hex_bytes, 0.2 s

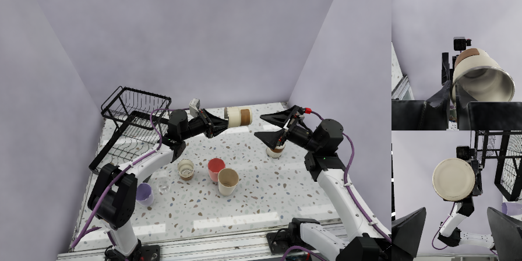R 210 510 430, -76 -1 65, -1 100 1, 87. L 103 544 472, 91 -2 41, -1 -100 -2, 6. Camera 873, -2 78 63, 100 3 0

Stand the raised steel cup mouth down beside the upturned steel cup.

8067F08008098127F9001800804800800800800FFF
